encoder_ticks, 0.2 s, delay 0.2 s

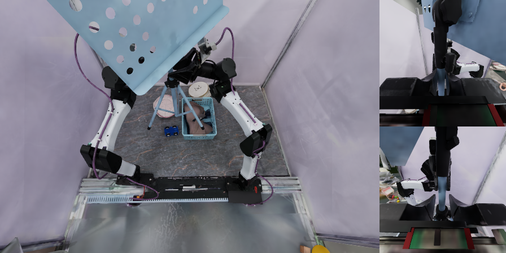R joints 35 109 116 31 -58 32, 300 93 535, -15 93 33, 99 14 4, 40. L joints -11 81 90 38 55 -41, 299 92 574, 23 -88 42, -97 -25 0, 19. Camera -192 12 971, 50 0 -87, 4 -100 2
2442,3284,3372,2399,1392,2408,40,1925,2973,3072,2484,2676,1579,19

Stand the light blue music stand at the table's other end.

2458,3328,3421,2385,1387,2427,28,1924,2973,3071,2479,2666,1580,0
